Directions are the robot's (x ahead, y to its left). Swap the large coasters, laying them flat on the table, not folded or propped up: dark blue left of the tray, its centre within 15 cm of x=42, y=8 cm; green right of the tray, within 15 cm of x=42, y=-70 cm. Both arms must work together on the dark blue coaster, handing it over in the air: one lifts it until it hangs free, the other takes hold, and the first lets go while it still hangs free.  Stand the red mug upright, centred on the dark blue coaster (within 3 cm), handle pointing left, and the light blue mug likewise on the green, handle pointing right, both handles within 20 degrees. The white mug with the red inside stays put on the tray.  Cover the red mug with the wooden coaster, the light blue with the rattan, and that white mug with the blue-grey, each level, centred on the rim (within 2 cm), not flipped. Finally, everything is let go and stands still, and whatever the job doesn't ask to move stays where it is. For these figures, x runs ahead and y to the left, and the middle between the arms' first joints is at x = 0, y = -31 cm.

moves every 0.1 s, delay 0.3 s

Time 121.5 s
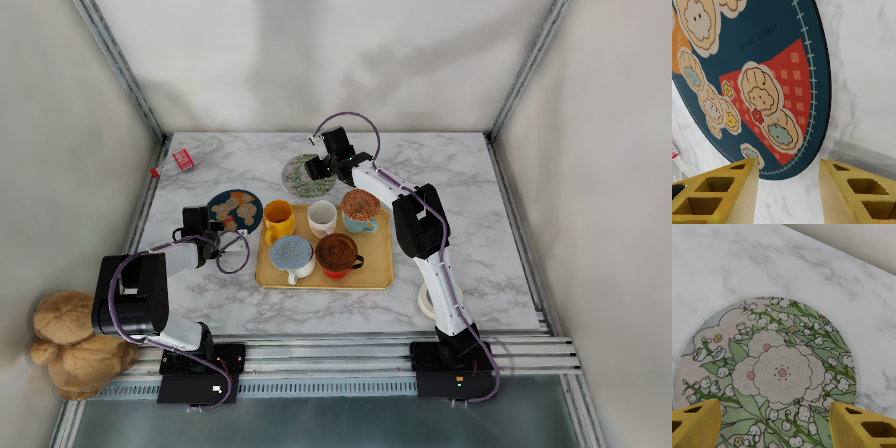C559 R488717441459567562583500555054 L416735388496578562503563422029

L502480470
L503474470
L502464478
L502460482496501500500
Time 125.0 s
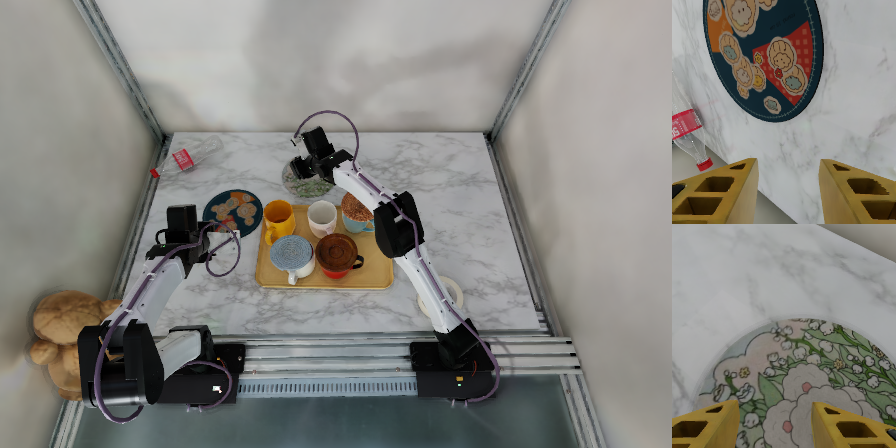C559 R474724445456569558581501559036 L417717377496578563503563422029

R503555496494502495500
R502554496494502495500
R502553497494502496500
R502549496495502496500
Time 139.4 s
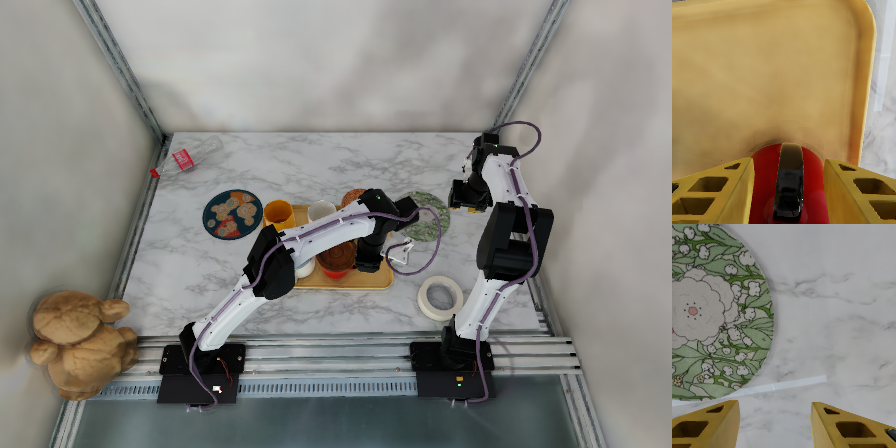C559 R589715397502599513599501483035 L521721360495600503486502401034

L493515501499502504500
L494513500499502504500
L494513500499502504500
L494513500499502504500
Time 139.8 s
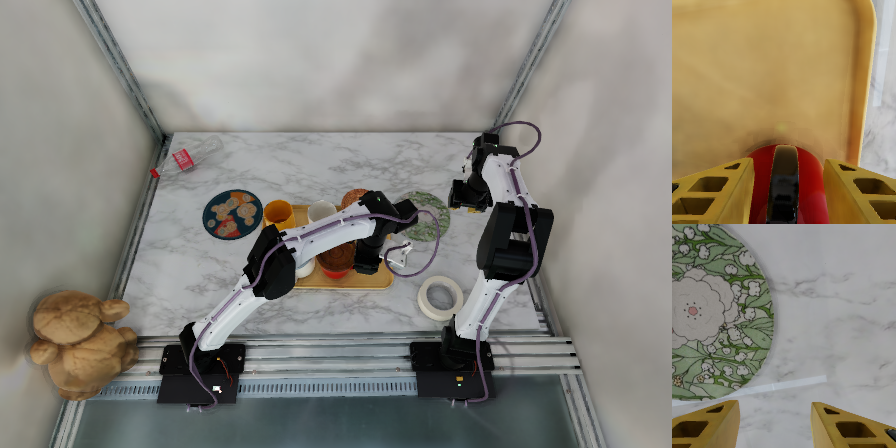C559 R589715397502599513599501483035 L520723359494600502485501401034

L494513500499502504500
L494513500499502504500
L495511500499502503500
L497509500
L498506501
L499503501
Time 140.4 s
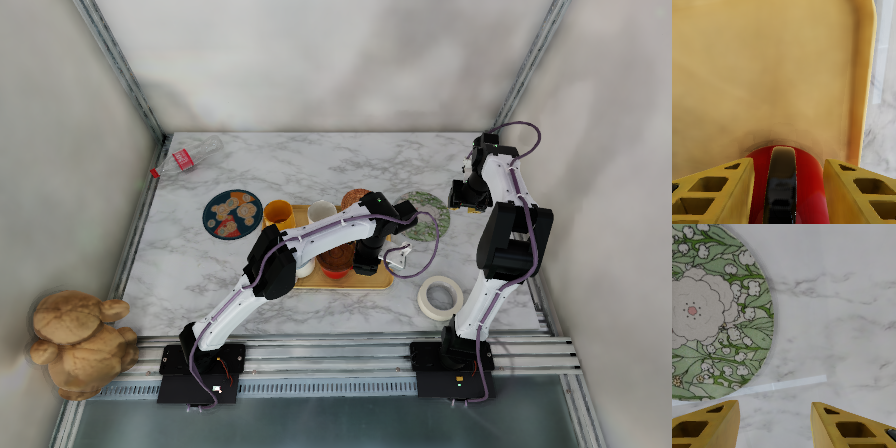C559 R589715397502599512599501483035 L520724359492600501483500401034

hold
hold
hold
L500500502500499500483
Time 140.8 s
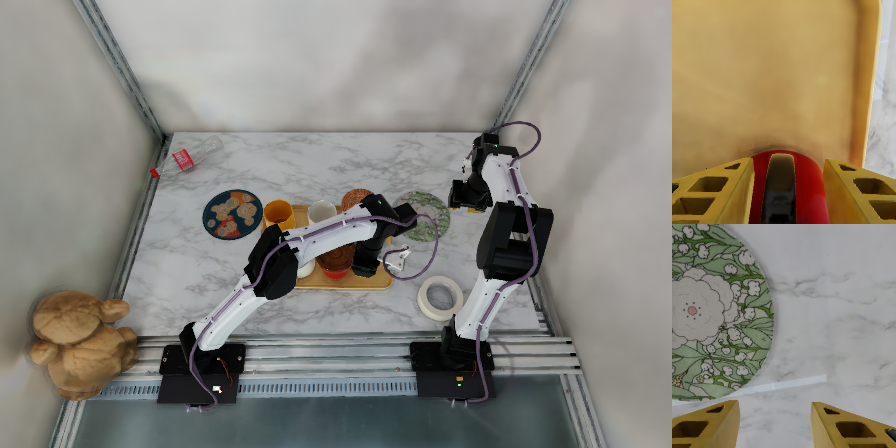C559 R589715397502599512599501483035 L519726359491600501482499402034

L500500504500499500483
L500500503500500500482
L501498503500500500491
L502496502501500499495
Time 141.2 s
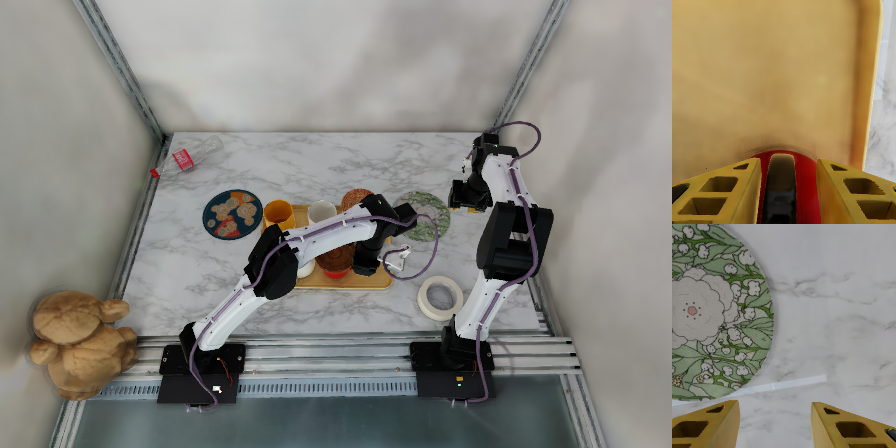C559 R589715397502599512599501483035 L519726359491600501482499402022

L502496502501500499495
L502496502501500499495
L502496501500500499486
L502496501
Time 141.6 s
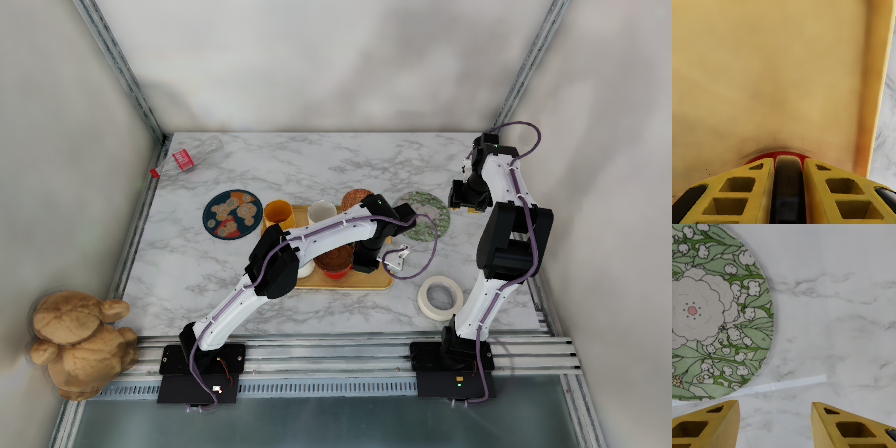C559 R589715397502599512599501483035 L519727360490599501482499402014

L502496501
L501496501
L501496501
L500492501
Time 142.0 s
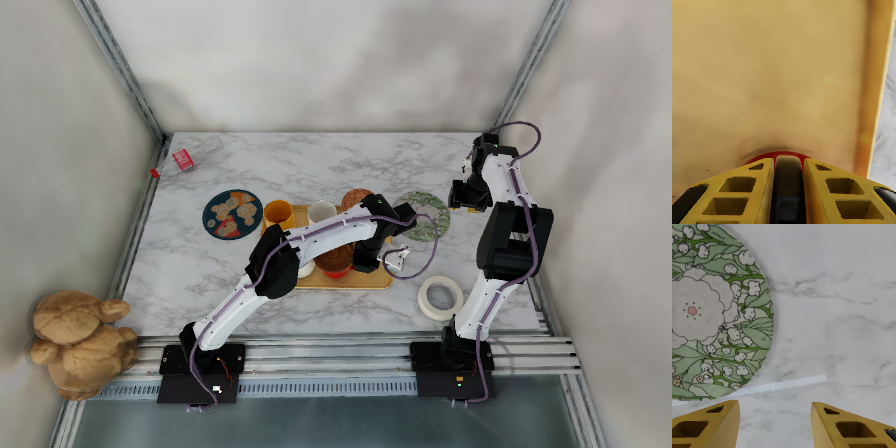C559 R589715397502599512599501483035 L519727360490599501482499402014

L500489500
L498481499
L495474498
L492477496
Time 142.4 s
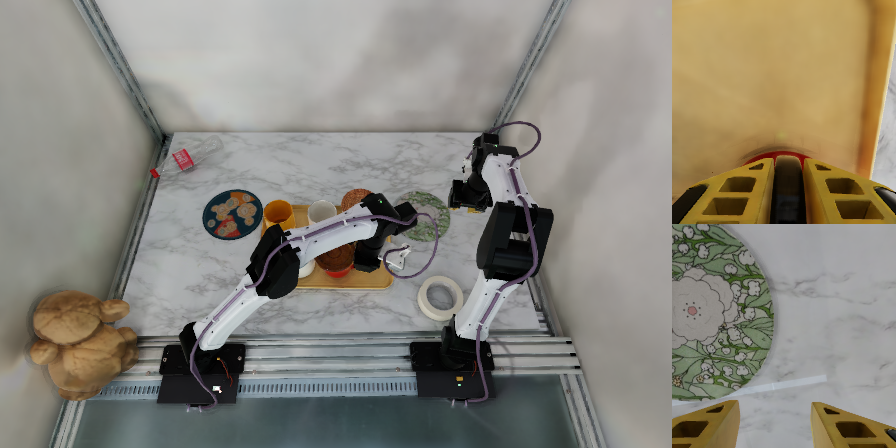C559 R589715397502599512599501483035 L520727360491600502482500402014

L488485494498500504490
L486493492498500505490
L486496493498500505490
L488496493498500505490
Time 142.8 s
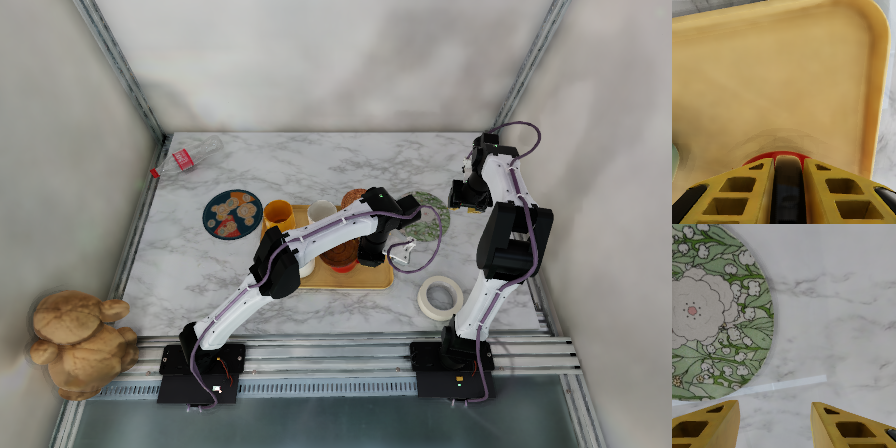C559 R589715397502599512599501483035 L523722362495600503482503402014

L488496493498500505490
L489496493498500504490
L491496494498500503490
L492496495
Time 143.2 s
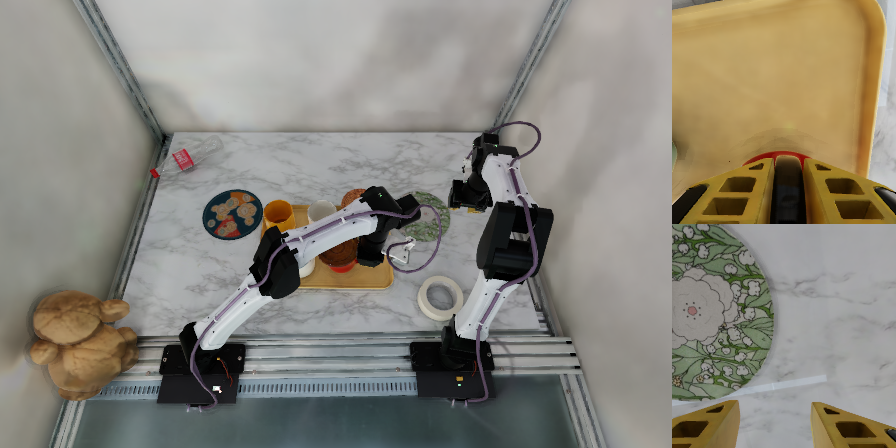C559 R589715397502599512599501483035 L522721361494600503482502402014

L495493497
L495493497
L495493497
L496493497
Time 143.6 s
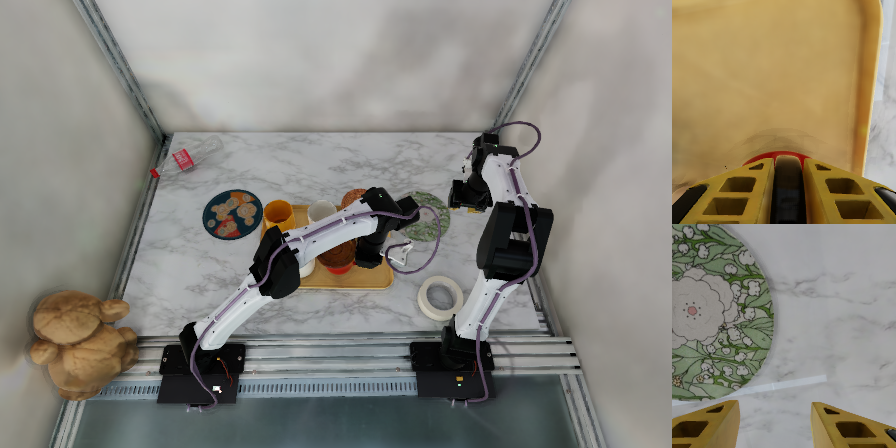C559 R589715397502599512599501483035 L520722361492600501482500402014

L495493497
L495493497
L495494497
L495494497
L495494497
L495495497
L495496497
L495499497
L495500497
L495500497
L495500497
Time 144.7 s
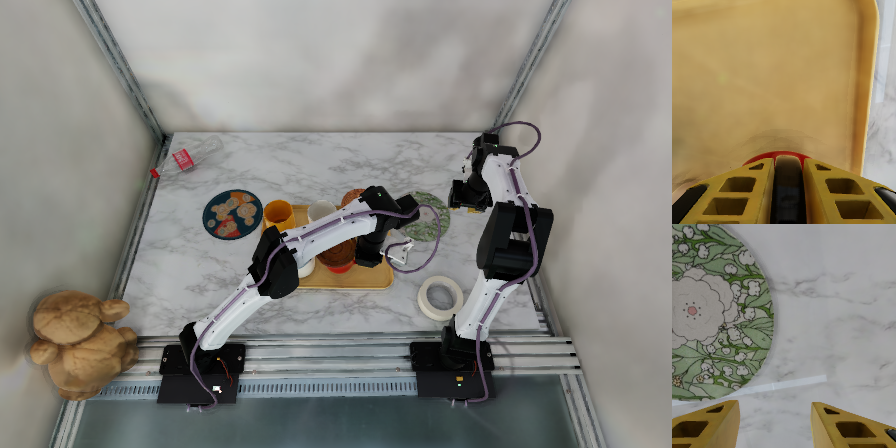C559 R589715397501599512599501483035 L521721361493600502482501402014

L495500497
L494500497499500503490
L494501497499500503490
L494501496499500503490
L494501496498500503490
L497498490499499502490
L499494484
L503490476499498501490
L505485469500497499490
R480495494502488500500 L503480464500495499490
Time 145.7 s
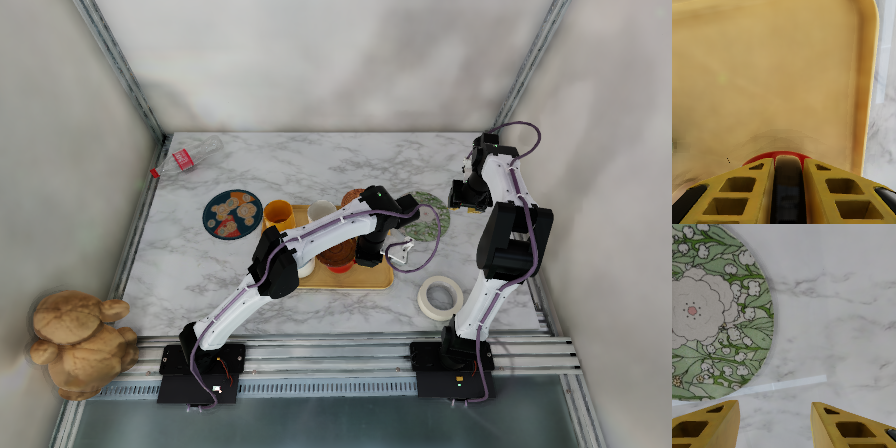C559 R589715397501599512599501483035 L521720361493600502482501402014

R459491488504477499500 L499478465500494499490
R442485482507467500500 L496480470500493498490
R432471484512461501500 L493485473499492499490
R433465487516459503500 L488488478499491500490
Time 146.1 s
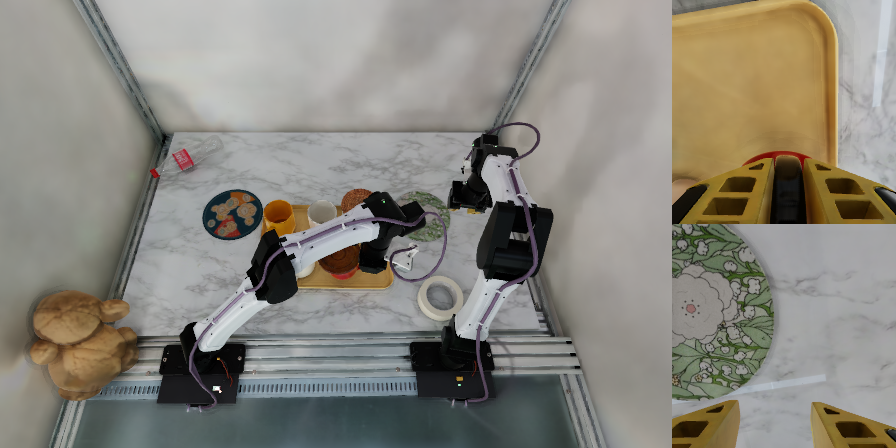C559 R588717396501599511599500486035 L523716354495600503484503401014

R436467487515459503500 L487489481500490499490
R435473485513459504500 L484489483500490498490
R433475484512459505500 L484488485500490497490
R433475482512459507500 L478484488501487495490
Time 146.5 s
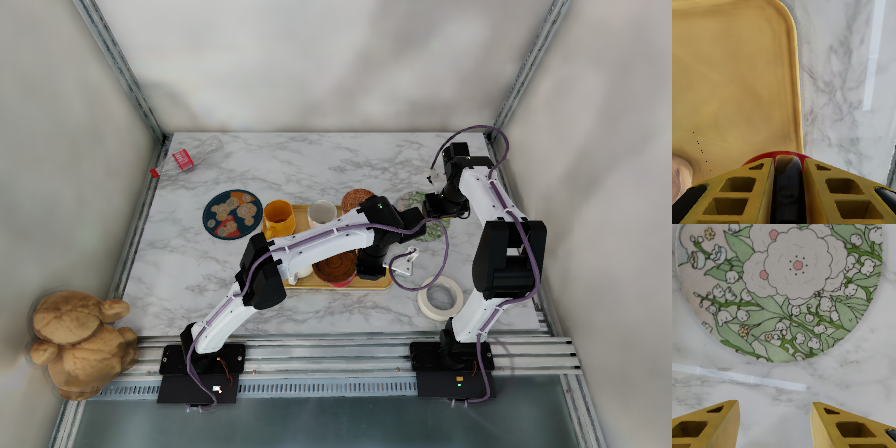C559 R568714389495599515597501524035 L520710347495600503489503401014

R433473481511459508500 L471482490501485494490
R453477487510471507500 L464483496501480494490
R473481494508483505500 L465484504501476492490
R489483499507492504500 L466492515501471492490
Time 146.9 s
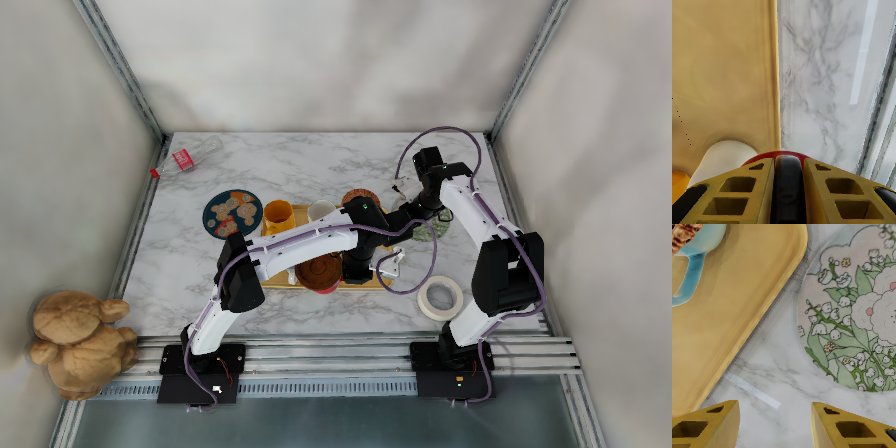C559 R548710383484597517579502561035 L509704342493600502498502400014

R494484501506496503500 L467499522501468494490
R494484501506497503500 L472506526501468494490
R494484501506498503500 L477509528501468494490
R494485501505498503500 L479510530501468493490
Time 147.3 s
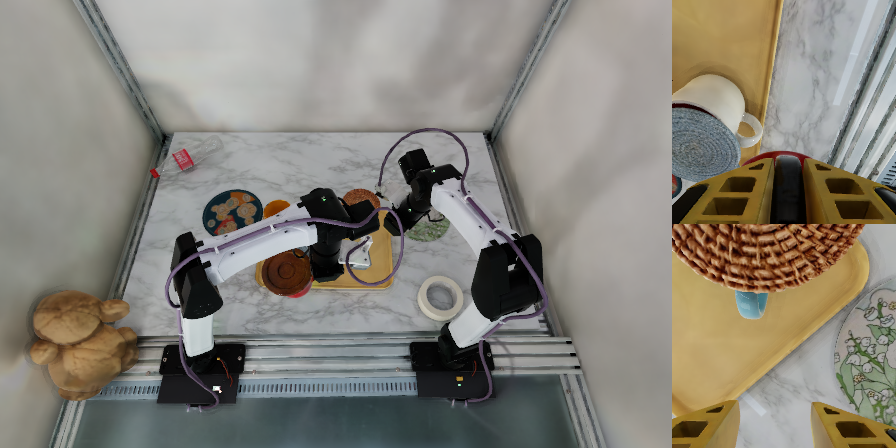C559 R540708380478596516567503574035 L492696341494600502520503402014

R495489501504498502500 L482510532502468493490
R496495501 L483510533502468492490
R498498501 L483510534503469492490
R499498502 L483511535503469492490
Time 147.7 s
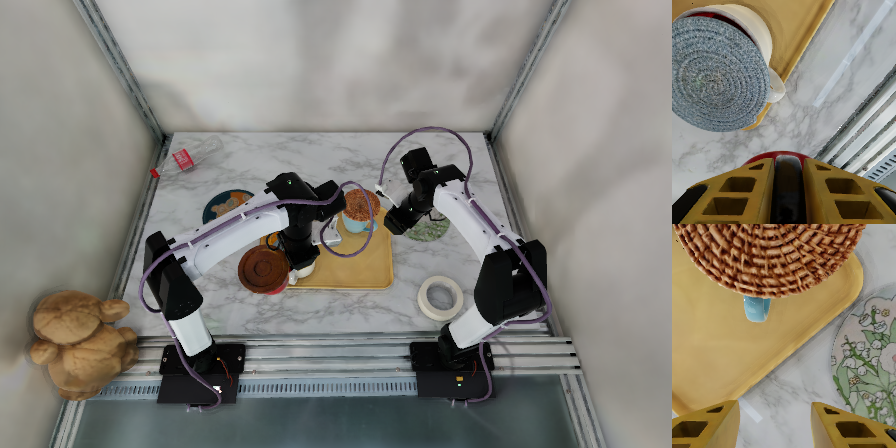C559 R540705380476595519566502575035 L477695348493600499550503413014

R500498502 L483511537504469492490
R500499502 L483511538504469492490
R500499501 L482511539504469492490
R500498501 L482511540505469492490
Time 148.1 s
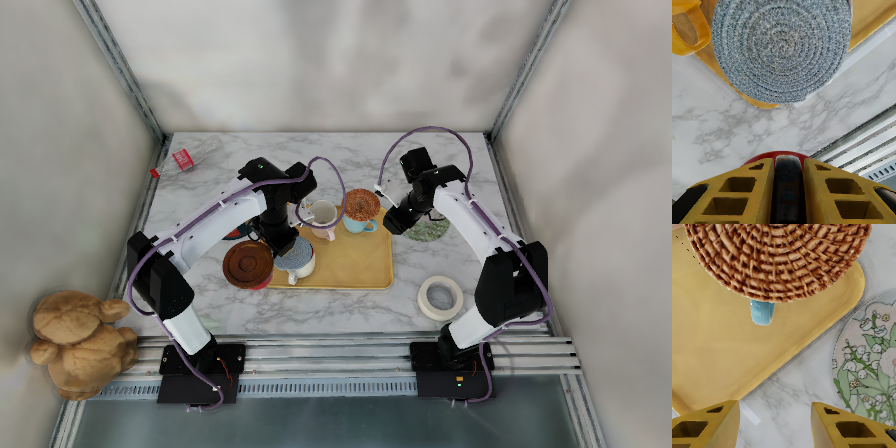C559 R539705380475595520565501576035 L465695356493600497574503433014

R500499501 L482511541505469492490
L482511542506469493490
L481512544506469493490
L481512547506469493490
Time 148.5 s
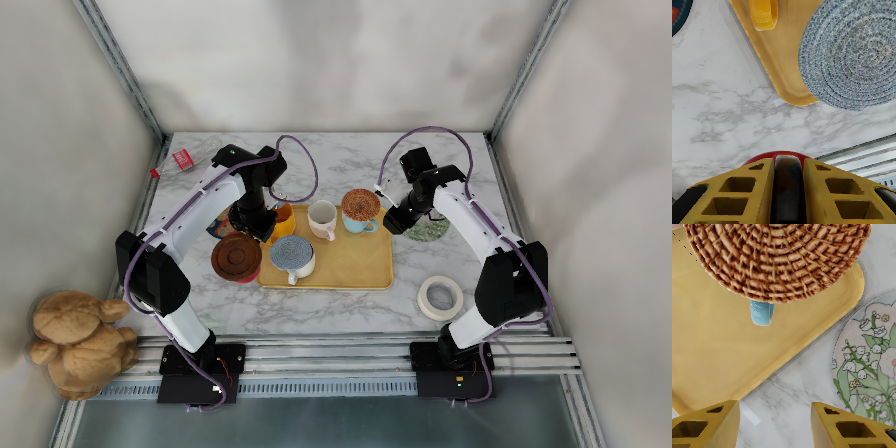C559 R539705380475595520565501576035 L453695363495600495592502460014

L481512551507469494490
L480513554506469494490
L479514554506469495490
L477515553505468495490
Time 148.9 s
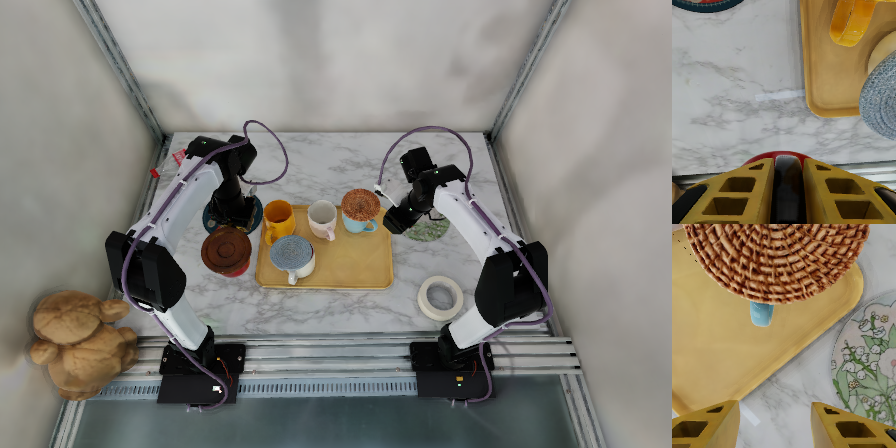C559 R539705380475595520565501576035 L441695369497600494599502490014

L476514552505468495490
L475515550505468495490
L474515548504468495490
L476518545503468495490
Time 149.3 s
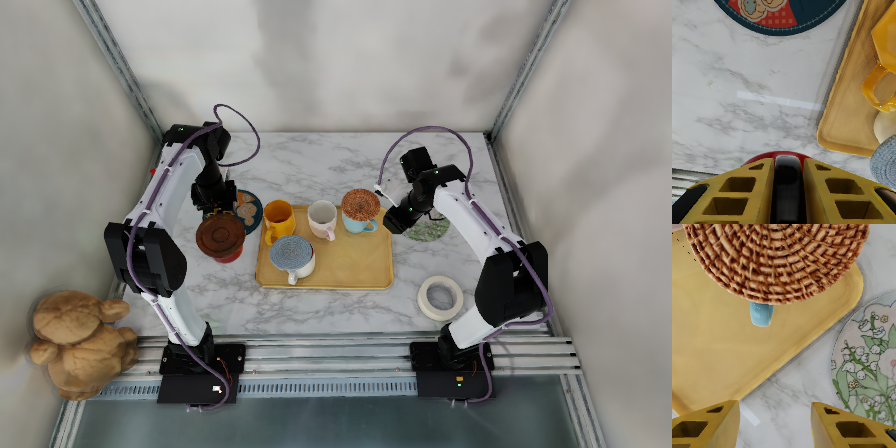C559 R539705381475595520565501576035 L430695379499600495598502521014

L478521543502468495490
L482525539501468495490
L485527537500468495490
L488530536500467495490
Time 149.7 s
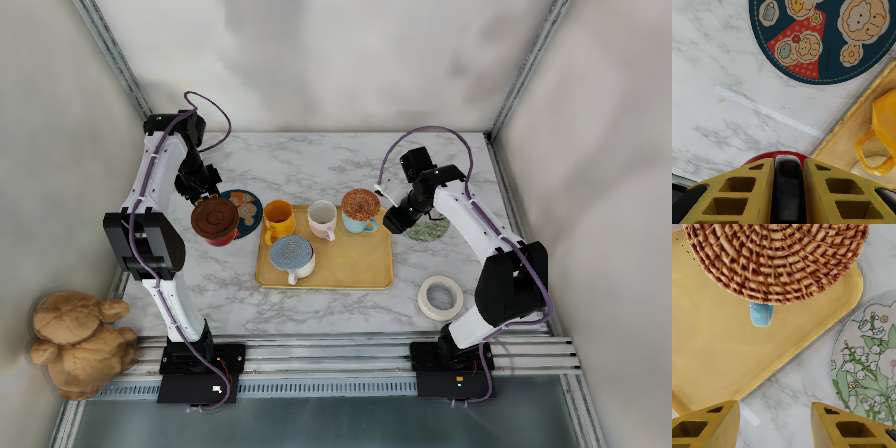C559 R539705381475595520565501576035 L419696389501600498587500550014

L490533536501467495490
L493536534501466495490
L494538536502466495490
L496540540504465495490
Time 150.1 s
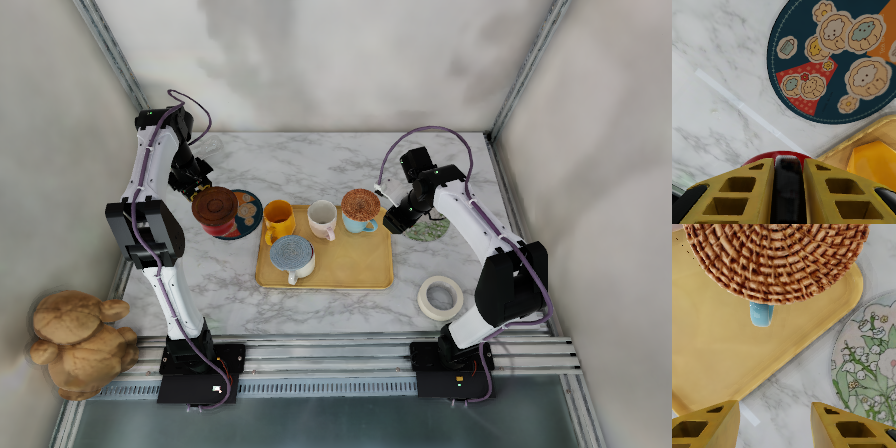C559 R539705381475595520565501576035 L412700395502600497568501573014

L496541543506465496490
L496543546507465496490
L495545550509465497490
L496547550510469497490
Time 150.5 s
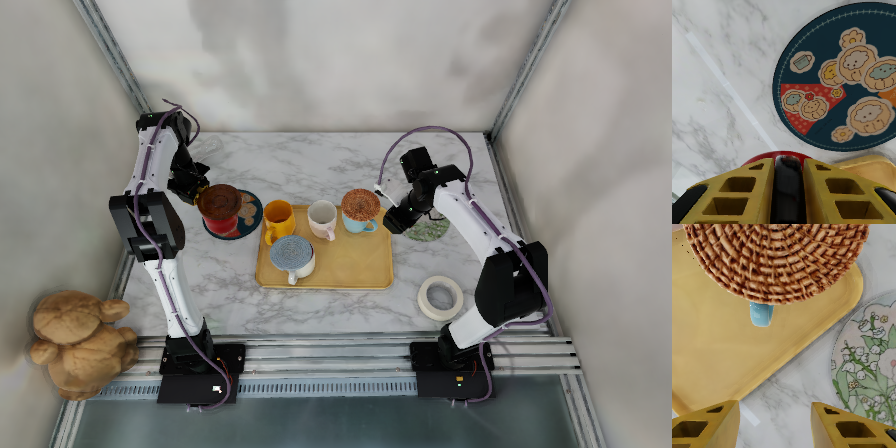C559 R539705381475595520565501576035 L409707396503599490543507590014

L496547549511473497490
L499543545512481497490
L501542539511488497490
L502541534510492496490
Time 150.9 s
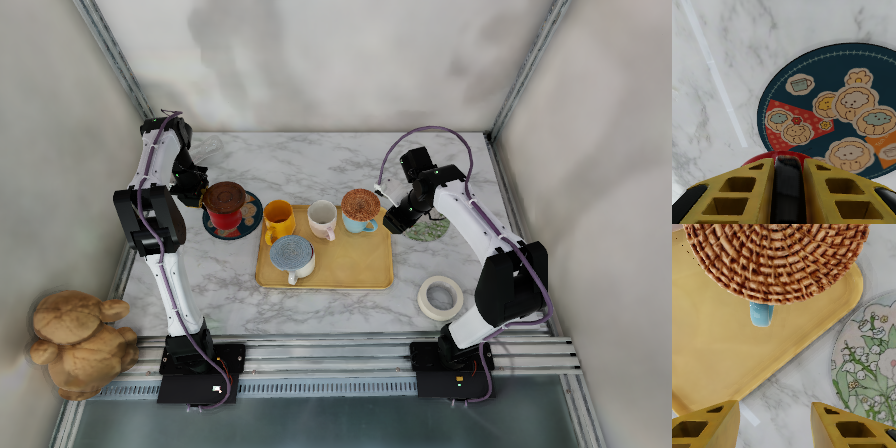C559 R539705381475595520565501576035 L408714400505599488516511598014

L502540532510495496490
L502536532510496496490
L502532532510496496490
L502528532510496496490
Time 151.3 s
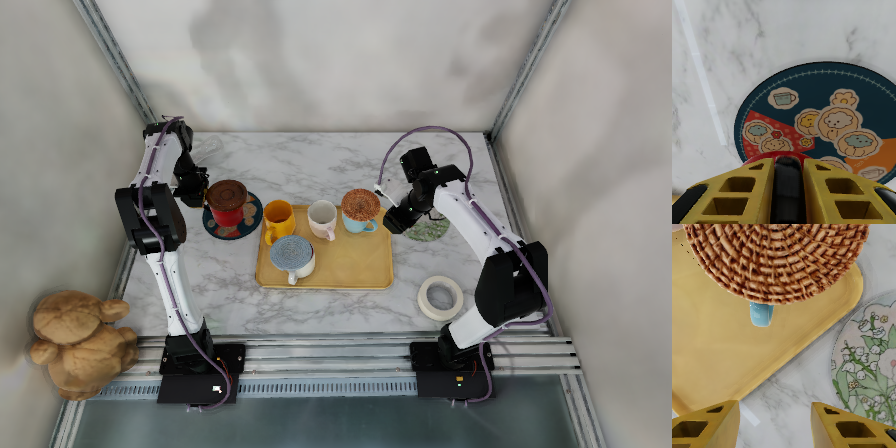C559 R539705381475595520565501576035 L407719402505599491505509599014

L502528531510497496490
L502528530509497496490
L502528530509497496490
L502525529509497497490
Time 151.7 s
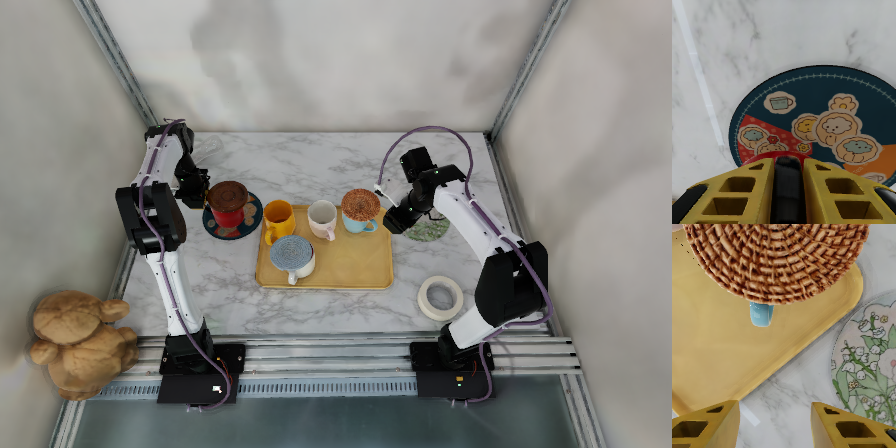C559 R539705381475595520565501576035 L407720403505600491505509600014

L500516528510498498490
L499505527512499500490
L497500525511500501490
L497500520509500501490
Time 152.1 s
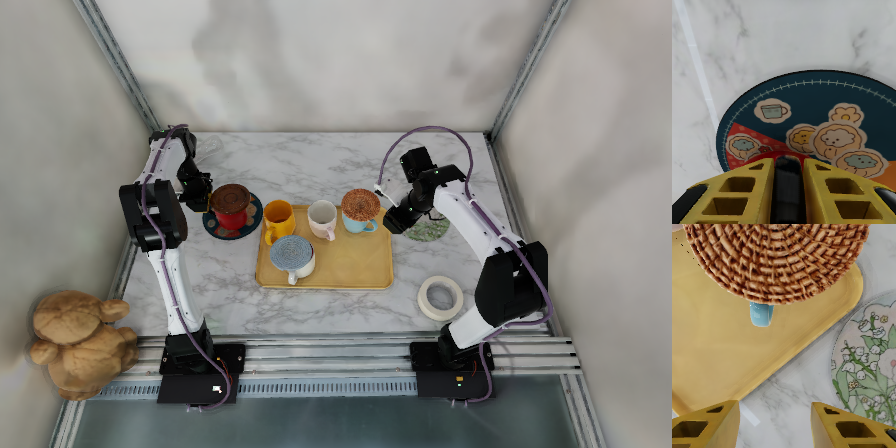C559 R539705381475595520565501576035 L408727404509599489503510599014

L497499514507500501490
L498499510505500501490
L499499506503500501490
L499499502
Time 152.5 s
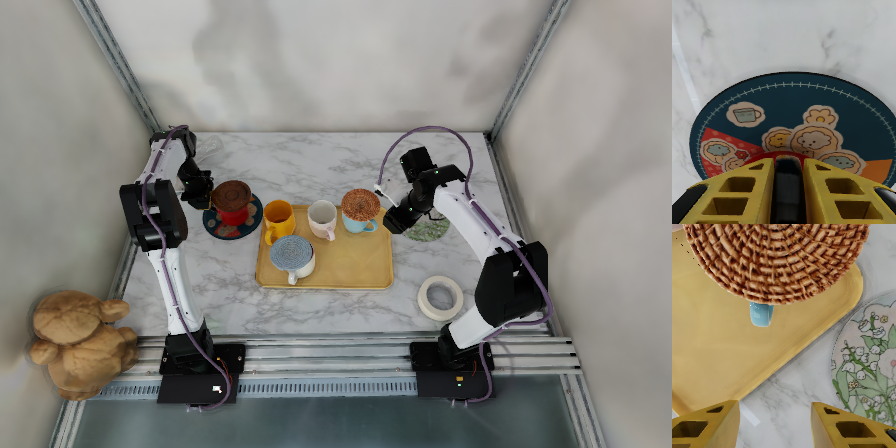C559 R539705381475595520565501576035 L408728408509600496502504600014

hold
hold
hold
hold
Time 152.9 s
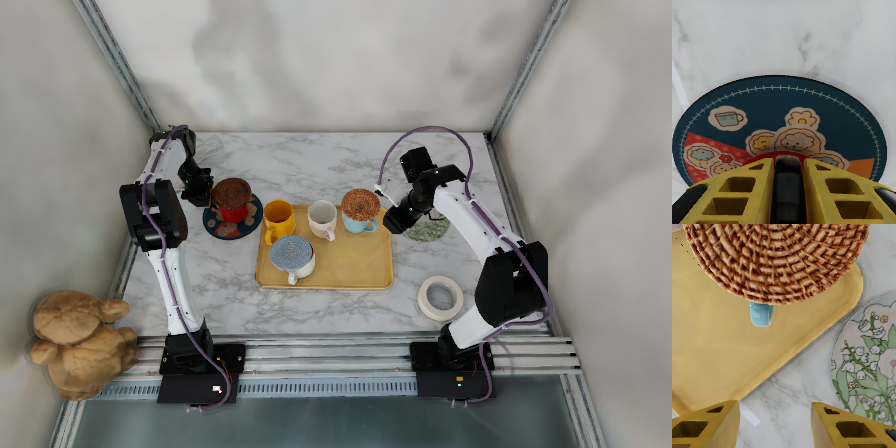C559 R539705381475595520565501576035 L408728410509600499502500600014

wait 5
R491509502500506500500 L500499499
R481519503500512500500 L500500499
R476528504499516500500 L499501499500500501514
R479537505497518500500 L499500499500500501507
R489538509497516499500 L500500500500501501525
R494538511496512498500 L499498502501501501517
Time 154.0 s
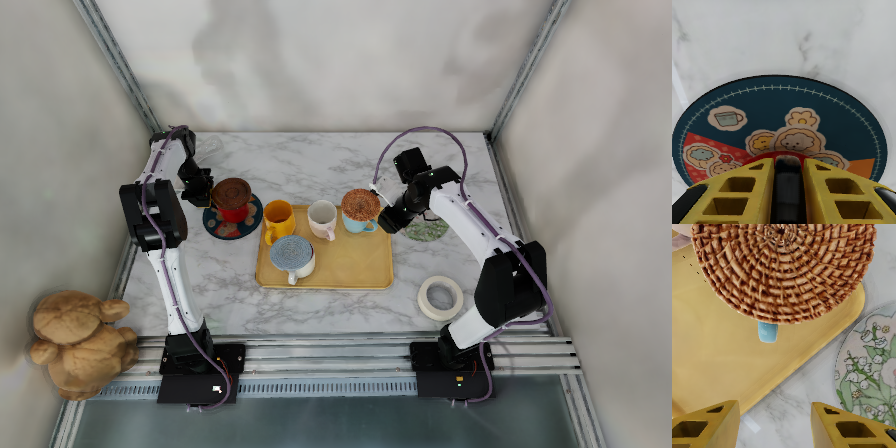C559 R534705381474594523567500574035 L408728410509600500502500600014

R497536511496508498500 L499497503501500501510
R497535510497506498500 L499498503
R496536508497504498500 L490490503
R496536506496503497500 L480483503
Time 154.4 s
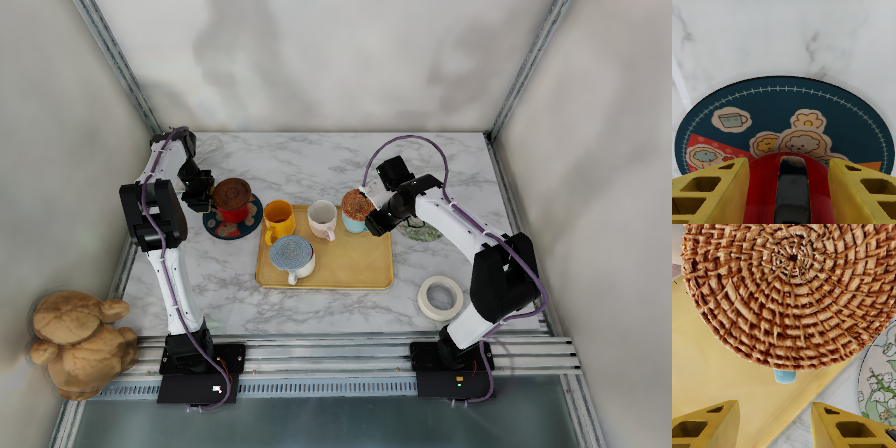C559 R529711383476593526574501567035 L408729409509600498502501600039

R498531503496503497500 L476468497501500500517
R501526501496503497500 L475460487499501500517
R504520498496503498500 L483451473496502499522
R505520497496503498500 L491441466496503499514
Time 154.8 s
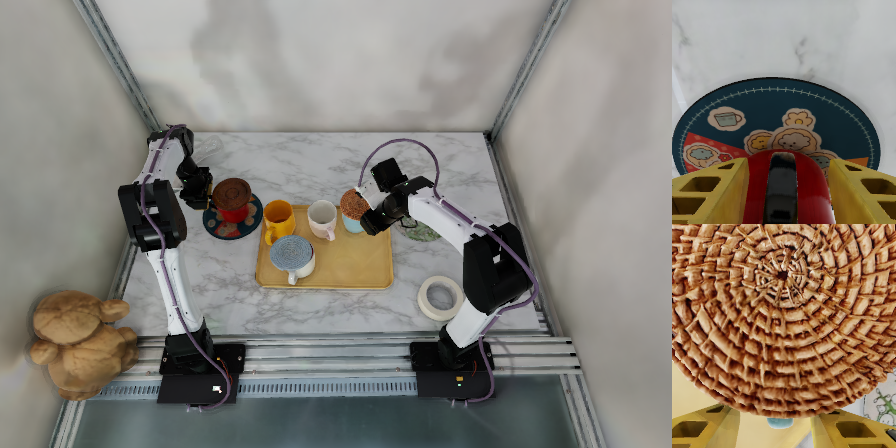C559 R526716387476593527576501565035 L406725411509600502500498600043

R505520496495503497500 L497451472497504499508
R505520495495503497500 L499467479497504500500
R505518495495502497500 L500487485496503499500
R504512496497501498500 L500498489495503499500
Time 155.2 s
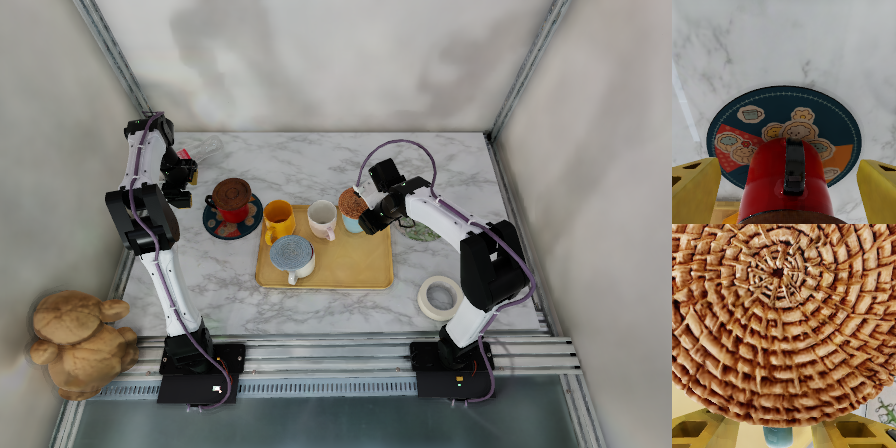C559 R526717388476593528576500565035 L400713407508600502499498600069

R502505499 L499500492496502499500
L498500494497502499500
L498500496
L498500498
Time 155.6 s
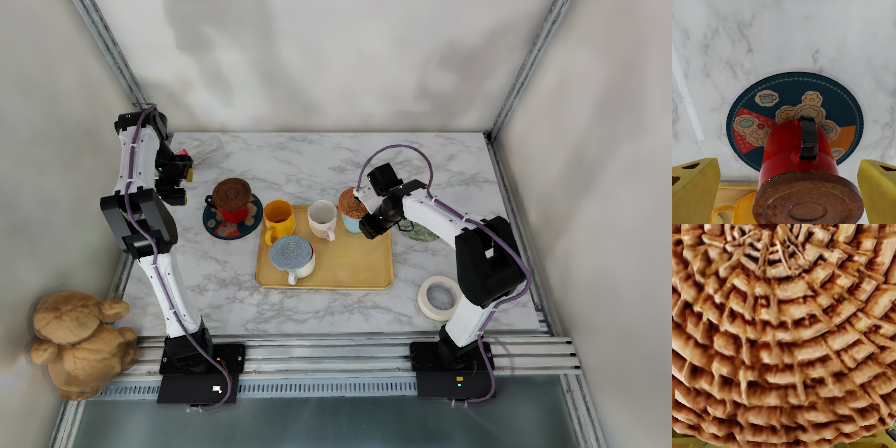C559 R527722386478595524577501564035 L400707404509600502500498600069

L499502499
L500503500
L500504501
L500504501
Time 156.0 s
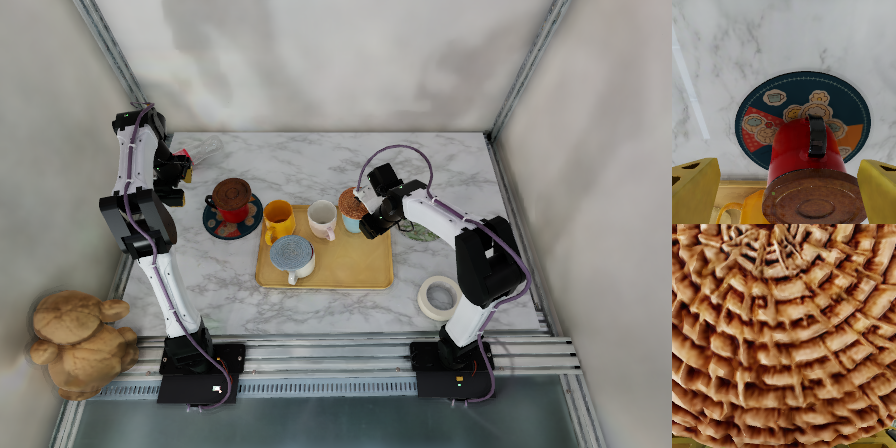C559 R527722386479594525577501564035 L399706403509600500502500600069

L500503501
L500503501
L500503501
L500503501
L500503500
L500502500
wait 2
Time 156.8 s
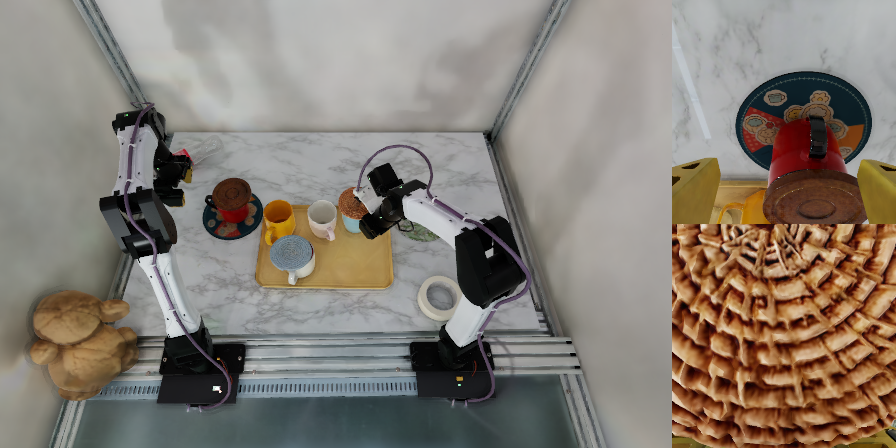C559 R527722386479594525577501564035 L399706403509600500502500600069

R500500500500500500481 L509503492500516501496
R500500500500500500481 L519504484501532501500
R500500500500500500482 L528505477501546501493
R500500500500500500492 L532496479506553502495
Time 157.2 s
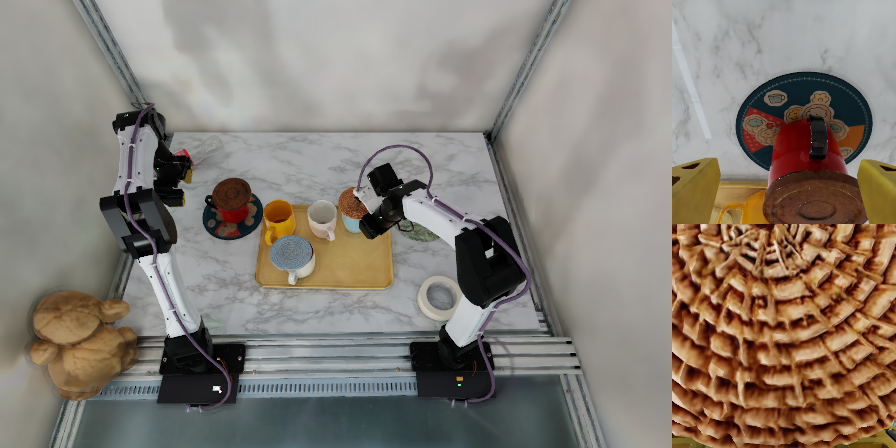C559 R527722386479594525577501564031 L399707403509600499503500600069

R500500499499500500487 L533488484511557502492
R500500499500500500488 L531488484512558502495
R500496499500500500488 L529492484511559502493
R500492499 L528496484510559502495
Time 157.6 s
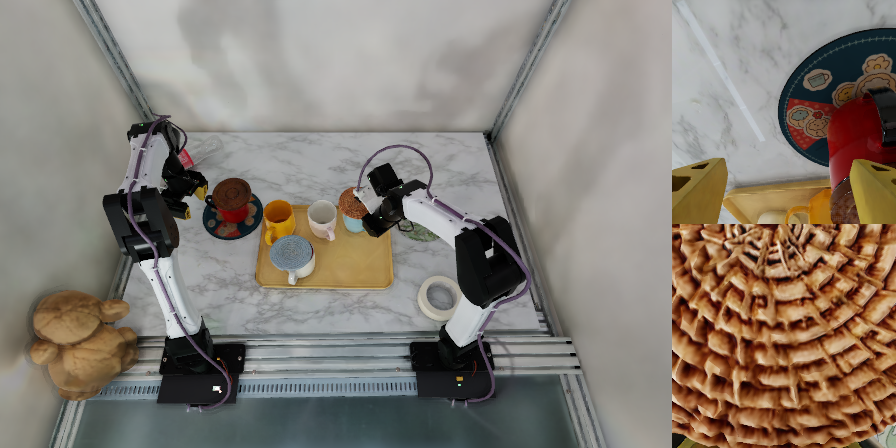C559 R527722387479594525577501564012 L407712394510599488540507591060

R500484500 L528497484510559501493
R500476500 L529497485510559500495
R500477500 L529496485511559500493
R499479502 L529496485511559499495
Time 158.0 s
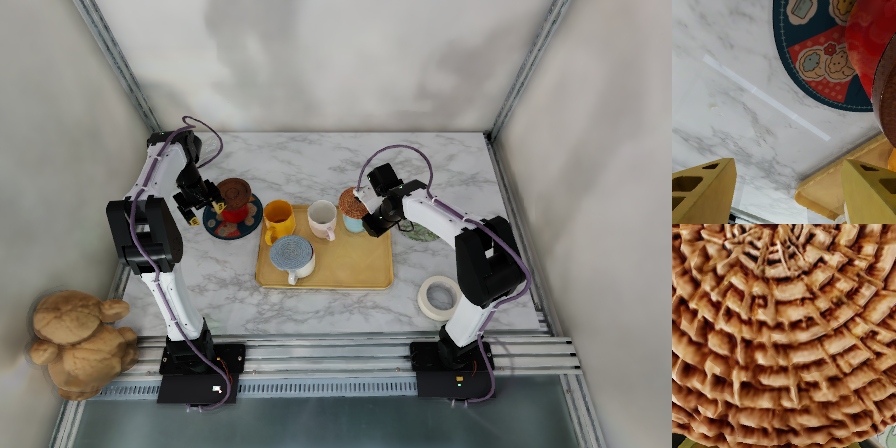C559 R527722386479595525577501564012 L417712386505599487582503557051

R497480506503500502490 L530497484510559499493
R496480507504500503490 L529498484510558498495
R495480508504500503490 L530499484510558498495
R495481508505500503490 L530499483509558497500
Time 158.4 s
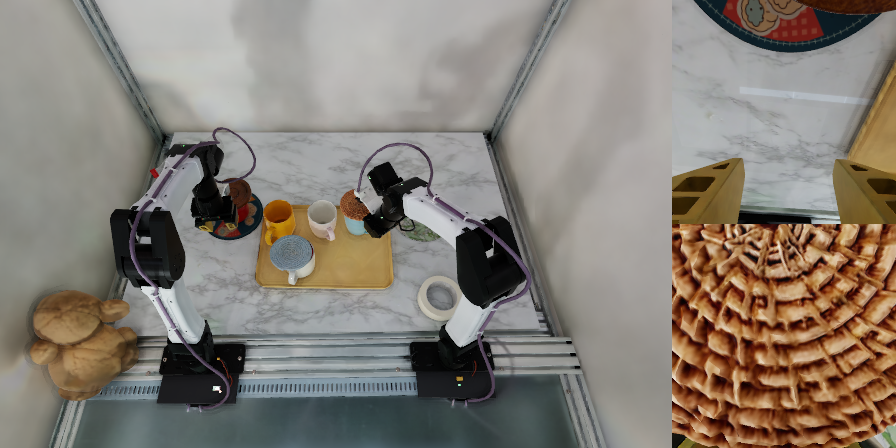C559 R528721385481596521577501564012 L426713378501599488600499504043

R495482508505500503490 L531499484509558497500
R496486506504500503490 L532500484509558496500
R497489504503500502490 L532500483509558496500
R498491502 L532500483508557495500
